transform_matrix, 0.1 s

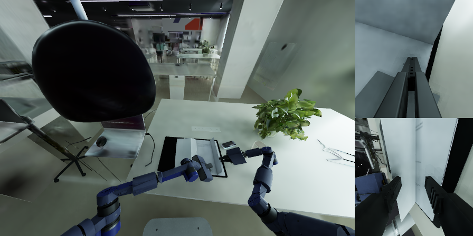R 545 -335 44, 9 81 -57, -7 -57 -82, 32. L 480 -231 26, 16 -65 -74, -97 -24 0, 0. Base. Camera 175 1 754, 78 -2 -63, -2 -100 0
right matrix: 0.993 -0.072 0.094 0.545 -0.118 -0.571 0.813 -0.335 -0.005 -0.818 -0.575 0.044; gripper: 0.032
left matrix: 0.178 -0.971 0.160 0.480 -0.720 -0.239 -0.652 -0.231 0.671 0.000 -0.741 0.026; gripper: 0.000
base: 0.000 0.000 0.000

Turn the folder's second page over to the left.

right matrix: 0.993 -0.065 0.096 0.545 -0.116 -0.546 0.830 -0.334 -0.001 -0.835 -0.549 0.054; gripper: 0.031
left matrix: 0.181 -0.970 0.164 0.483 -0.724 -0.244 -0.645 -0.227 0.666 -0.002 -0.746 0.025
base: 0.000 0.000 0.001
